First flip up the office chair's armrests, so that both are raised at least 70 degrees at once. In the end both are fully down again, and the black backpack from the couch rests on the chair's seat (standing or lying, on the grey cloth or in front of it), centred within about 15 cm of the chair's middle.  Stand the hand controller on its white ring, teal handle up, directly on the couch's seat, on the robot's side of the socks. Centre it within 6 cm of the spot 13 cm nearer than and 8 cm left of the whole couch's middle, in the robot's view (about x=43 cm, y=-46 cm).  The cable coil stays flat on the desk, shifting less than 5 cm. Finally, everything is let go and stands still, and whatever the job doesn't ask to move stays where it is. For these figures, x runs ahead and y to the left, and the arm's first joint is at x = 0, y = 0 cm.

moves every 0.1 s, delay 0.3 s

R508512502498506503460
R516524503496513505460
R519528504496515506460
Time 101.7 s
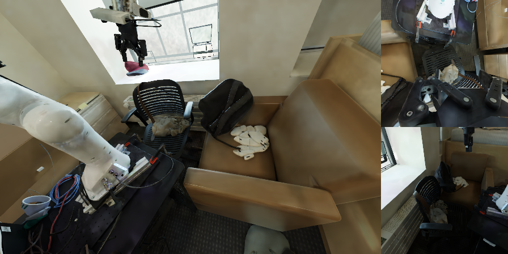C546 R426541400468594486412475540088e381461311

R523534506495518508460
R524536508495520509460
R520530509495519508460
R522531510495520508460
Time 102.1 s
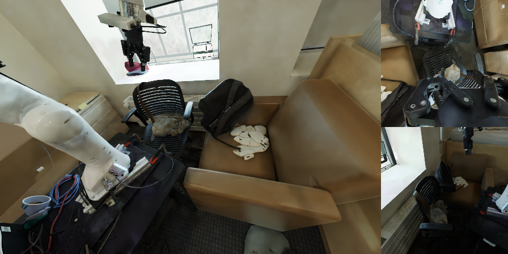C546 R429545400465593486415475546067e383461314

R524531511494521509460
R522525512495519508469
R525528512495519508478
R527530513494521508487
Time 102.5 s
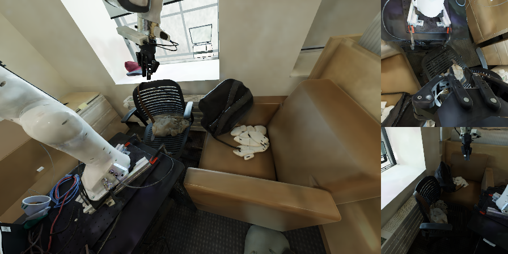C546 R435557400454588489428471563027e390461323

R524526512495518507500
R526529512494519508500
R528531513494521508500
R526526513494519507500
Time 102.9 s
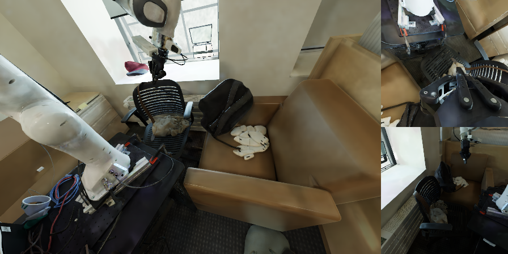C546 R441567401446584493442469576000e397462331

R528529512494520508500
R529531513494521509500
R526527512494518507500
R529531512494519508500
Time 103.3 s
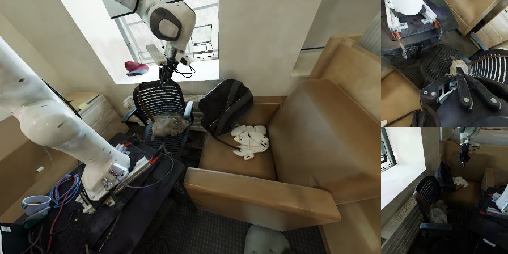C546 R446575403440580498456470585000e403465338

R530533513493520508500
R527528512494518507500
R529531511494519508500
R531533512493520509500
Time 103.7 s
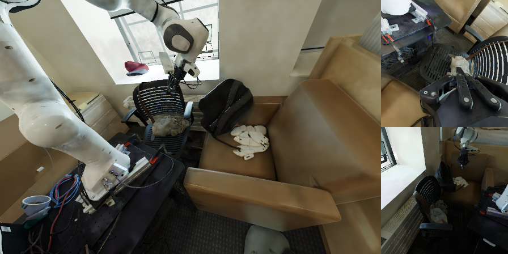C546 R453586404434575506476472593000e412471346

R528528511494518508500
R530530511494519508500
R530532511493520509500
R527527511494518508500
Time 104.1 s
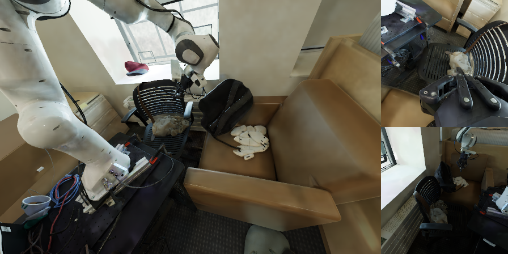C546 R460596406430570514495476597000e421477352

R529530511494519509500
R530532511493520510500
R527527510494518509500
R527531510494519509500
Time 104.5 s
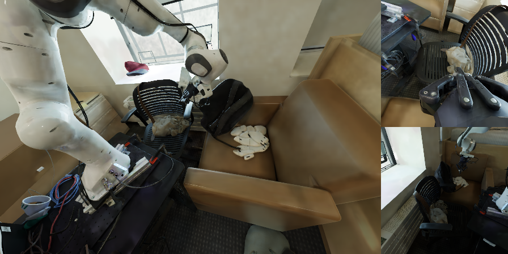C546 R466605408429566523513481597000e429485356

R528533510493520510500
R524527510494517509500
R524531510494518509500
R523535511494520510500
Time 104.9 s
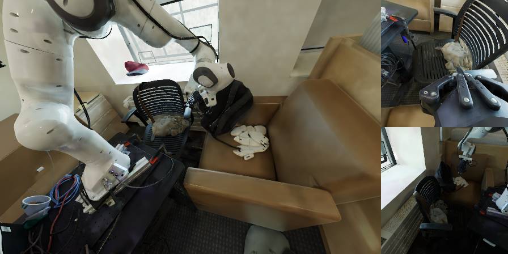C546 R473615409429563532532488594000e436493358

R519528510495517508500
R518533509497511506500
R517537509498506504500
R518542511499504502500
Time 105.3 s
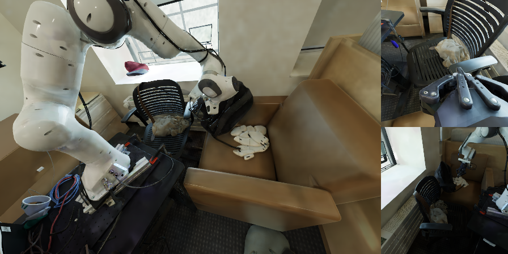C546 R478625410430559541548496588000e441501360

R516548512499503502500
R513551511499503502500
R510552511500503502500
R504551513500503501500
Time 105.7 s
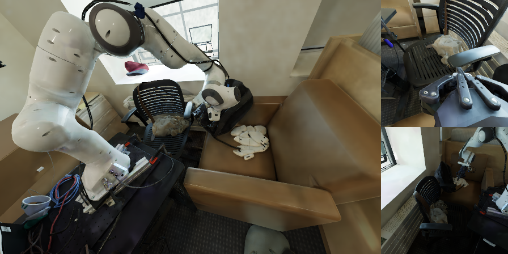C546 R480634410431558543552499585000e445508361

R499549515
R496543516
R487533521
R479526524
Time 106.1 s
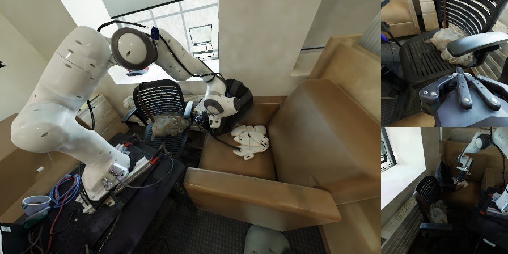C546 R480651412431558543553501585000e449521363

R480517523
R479501522
R478487519
R484471514
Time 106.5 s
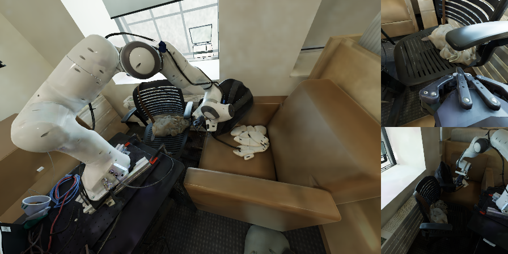C546 R475661416431558543554502584000e450528365

R490457510502501499500
R495443508505498497500
R497433508508495495500
R496433509511490493500
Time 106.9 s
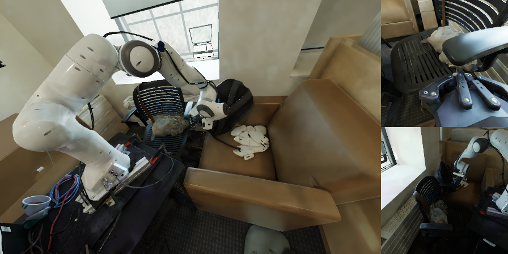C546 R469662421430557542553502585000e448527368

R492435510513486493500
R489440514515483492500
R488445516517481492500
R488451519518479492500
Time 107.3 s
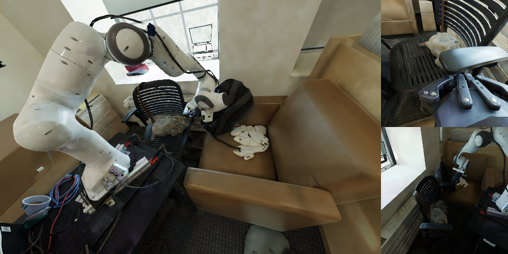C546 R471646426432559544548491587000e444515367

R488455520518479492500
R490459522519478492500
R493462524519478492500
R496465525519478492500
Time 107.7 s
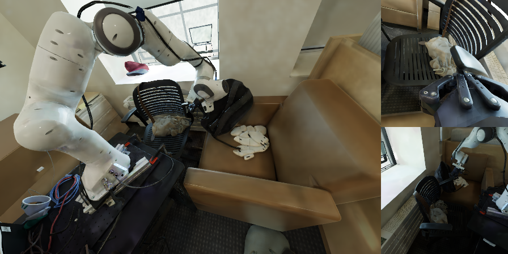C546 R471634430431559541533475591000e442508366

R498467526519478492500
R498467531520479492500
R498466537520479492500
R498468541520481493500
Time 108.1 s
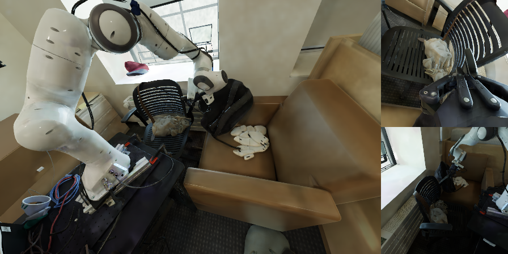C546 R470625438429559538509454588000e440506366

R499471543519481493500
R500476543517483494500
R503482541515485494500
R498476509505494499500
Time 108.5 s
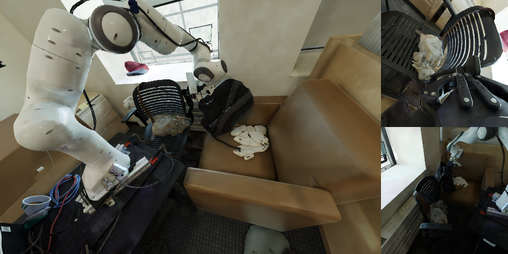C546 R470616448428559536488438577000e440506367

R493469477496501503500
R488459450489507507500
R483450433484511508500
R484457444486509507500
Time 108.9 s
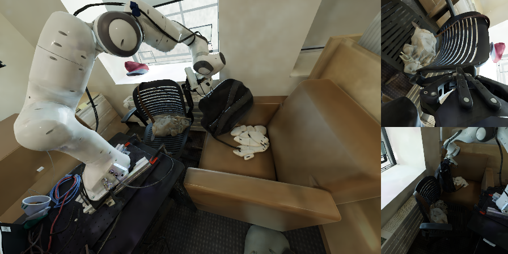C546 R469610458427558536477430568000e439508368

R484468461490506504500
R485481478494503503500
R487491488495502502500
R491497492496501501500
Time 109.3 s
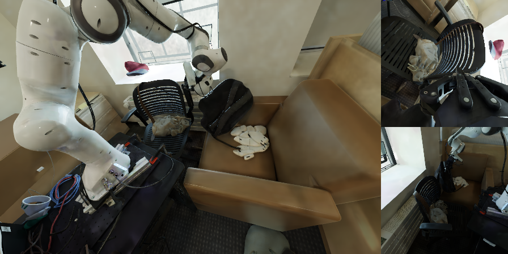C546 R468600444426557536487436576000e436497363

R494497494496501501500
R496497496
R499496498
R500496499
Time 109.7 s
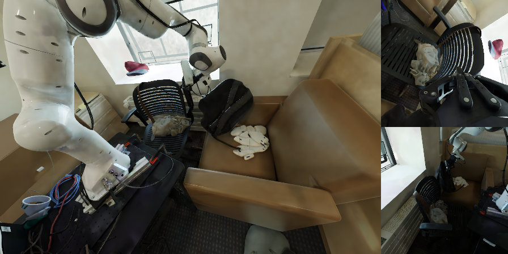C546 R466598441426557536490437577000e434493360

R501498499
hold
R501502500
R502503500
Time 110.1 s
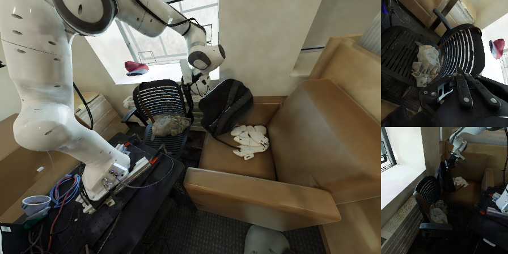C546 R464597440426557534490440579000e433491360

R502502501
R502502501
R501502501
R501502501
R501502501
hold
R487503494498498501500
R474505486495496502500
R462506480492495502500
R466502482493496502500
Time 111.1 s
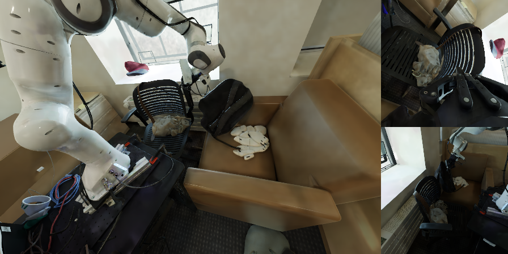C546 R465597440426558534490440579000e433491360

R464499480492496502500
R463498478491497502500
R458499474490496502500
R466498479492497502500
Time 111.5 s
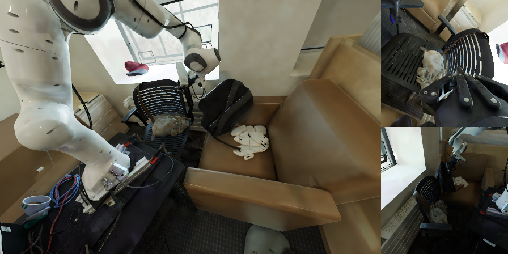C546 R456600436423558527487445582000e430489361

R464500481492497501500
R462503482491497501500
R456505481490497502500
R464503485492497501500
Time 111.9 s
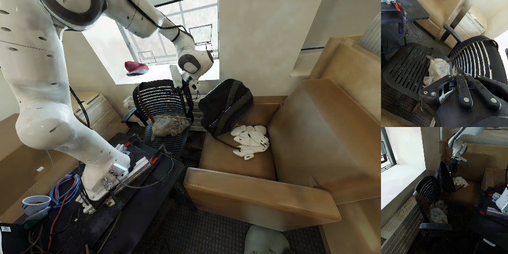C546 R446601430420558518484452586000e427486361

R463506488492500501500
R462508490492502501500
R457510491491503501500
R464507493494503501500
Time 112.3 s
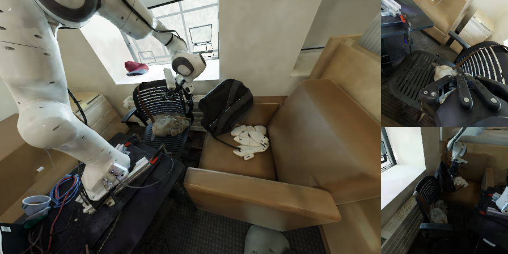C546 R436604426419557511482458589000e423484361

R462508498494505501500
R460509502494507501500
R456511504494508501500
R463508504495507501500
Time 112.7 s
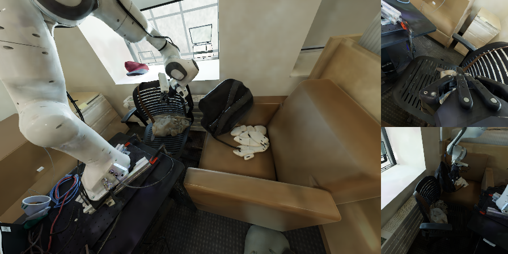C546 R425609423418558505482467593000e420483362

R462509505495507501500
R462511507495508501500
R458513508494509501500
R465509507495507502500
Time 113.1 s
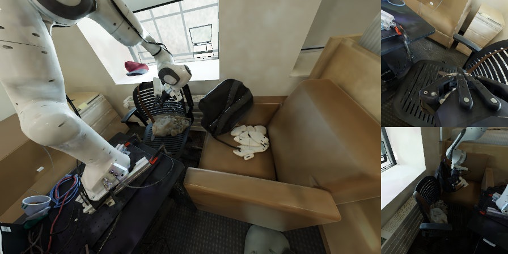C546 R414615422419558504486473595000e417482364

R464511507495507502500
R463514508495508502500
R459519509494508502500
R466516507495507502500
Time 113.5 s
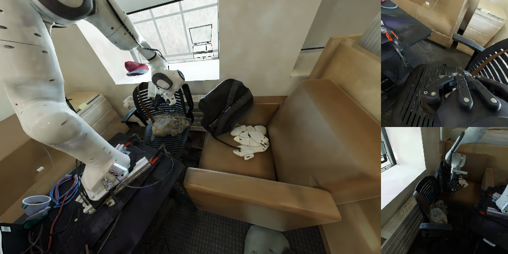C546 R404620423419558505490479597000e414482366

R464518508494507502500
R462519509494507502500
R458521510493508502500
R466516508494507502500
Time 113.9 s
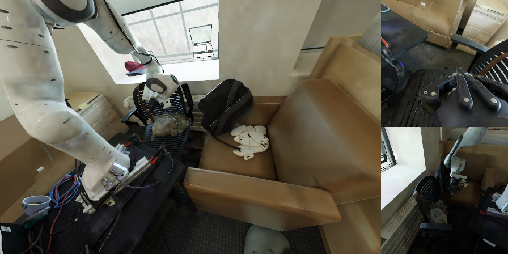C546 R394625424419558505495484599000e412483369

R465518508494507502500
R464520509493508502500
R460523510492508502500
R467519508494507502500
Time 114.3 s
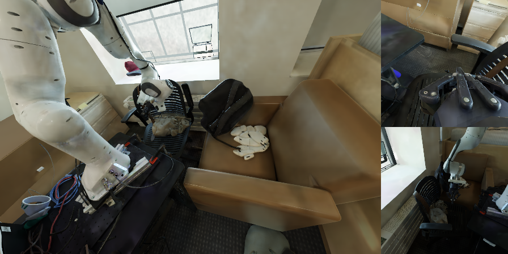C546 R383631425419558505499490600000e410486373

R466522509495506502500
R467525510496506502500
R464529512497506502500
R463534513498504502500
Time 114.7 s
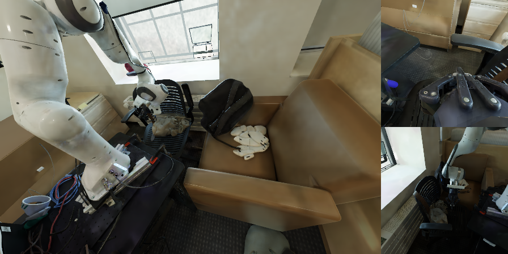C546 R373637425419558505504497600000e407489377

R463538515499503502500
R465539516500503502500
R465539516501503502500
R463538516502502502500
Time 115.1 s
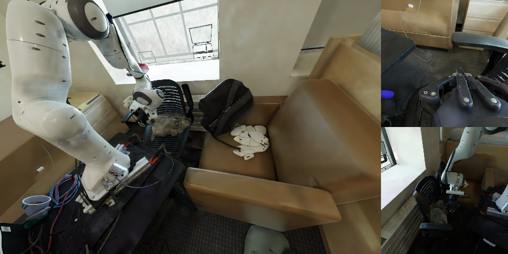C546 R365644425419559505507500600000e406494381

R465533516503502502500
R460528517503502502500
R456523518503502501500
R462516517503502501500
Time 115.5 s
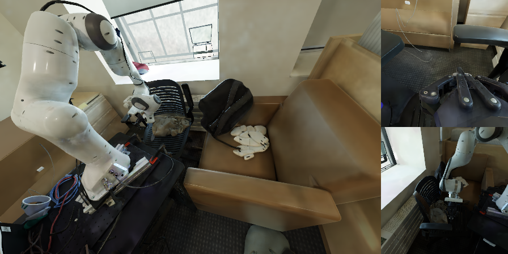C546 R354655426419559504507503600000e404503388

R465502516503502501500
R469488516503502501500
R480473516503502501500
R489462514503502501500
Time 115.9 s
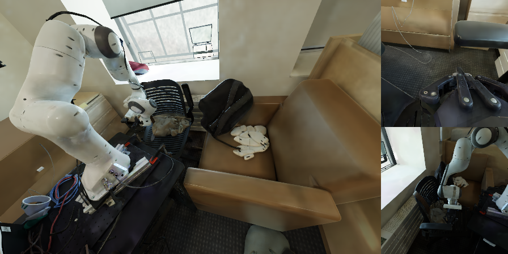C546 R343662428419559504507503600000e401510392

R496448516505501501500
R500437515506499500500
R500430516510496501500
R500427517513493501500
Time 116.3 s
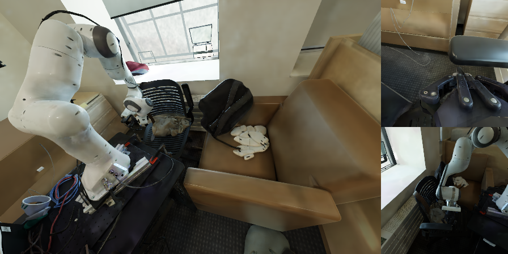C546 R338658432419558505506500600000e398507392

R498428521516489501500
R497429524520486502500
R496435527522484502500
R496441528523483502500
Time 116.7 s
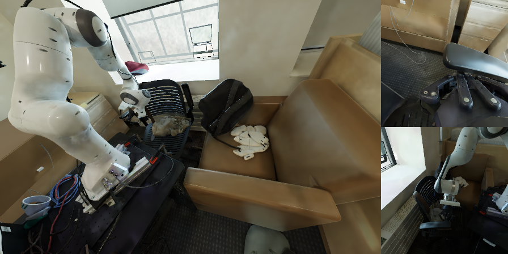C546 R340644438420560507501490600000e396497386

R496448530524483502500
R496453534524482503500
R496456541523483503500
R497458546522484503500
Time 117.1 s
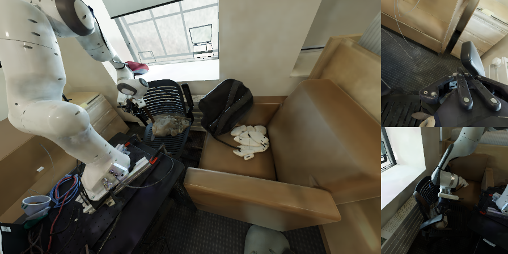C546 R341629446421561507486471595000e394488380

R497461549521485503500
R496465549519486503500
R494469546517487503500
R495475544515488503500
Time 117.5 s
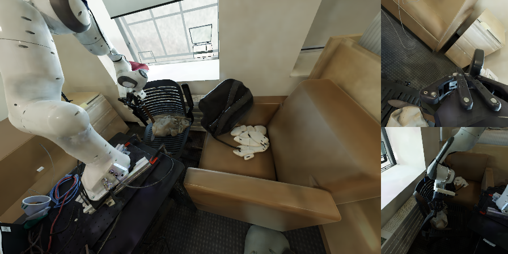C546 R343620456421561507471453583000e394486378

R495478521515487498500
R495479500515486493500
R495472489516486488500
R496462484516486484500
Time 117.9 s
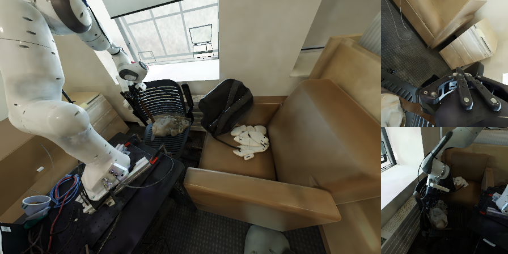C546 R343611467421561508461441571000e394486378

R497450486516487480500
R499442489515488478500
R500455490511492484500
R501471490505497490500
